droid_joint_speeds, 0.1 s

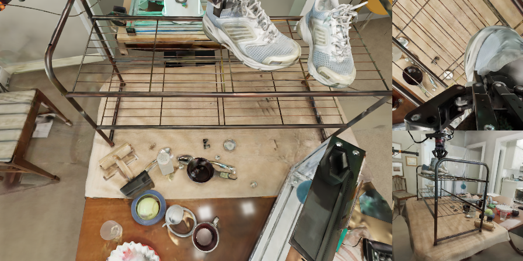R joints 8 -18 7 -132 1 114 -31, 434 118 428, -1 -2 -100, -71 70 0, 7. Camera 908 65 739, -45 0 -89, 0 100 0

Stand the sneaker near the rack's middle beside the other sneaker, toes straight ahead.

[-0.01, 0.00, 0.22, -0.01, 0.08, 0.02, 0.85, 1.00]
